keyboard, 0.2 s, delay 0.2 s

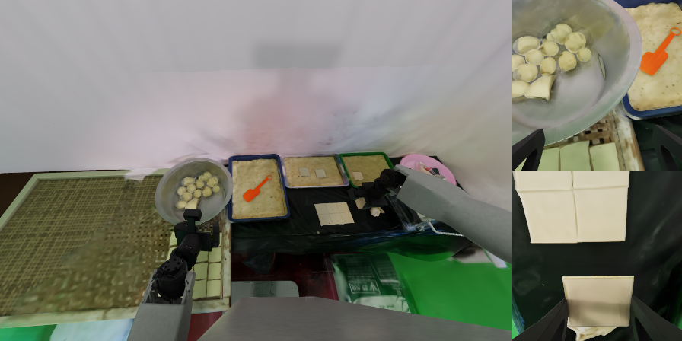R 493 715 313, 0 100 0, -5 0 100, 51. L -168 597 179, 7 62 79, 100 0 -8, 89. Base. Head 0 56. Camera 785, 1 83 56, 100 -2 0

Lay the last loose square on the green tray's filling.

R> d5 f1 w5 x2 L> x1
